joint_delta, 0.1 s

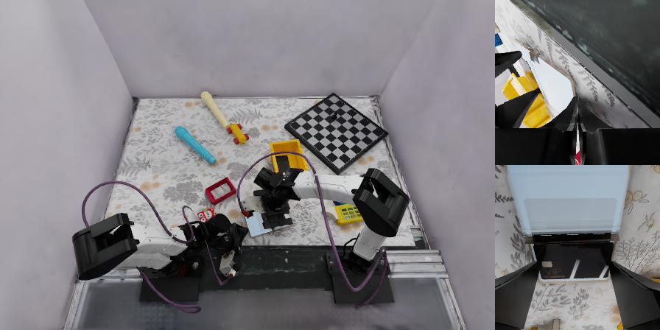R joints 55 98 59 -40 -11 -49, 173 -46 29, -4 25 -97, 97 26 3, 85. L joints -65 65 4 17 13 102, 111 63 11, 11 -73 -67, -9 66 -74, 0. Camera -195 54 953, 53 0 -85, -1 -100 -1

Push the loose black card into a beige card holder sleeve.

R503504500500508504495 L501503501497502501500
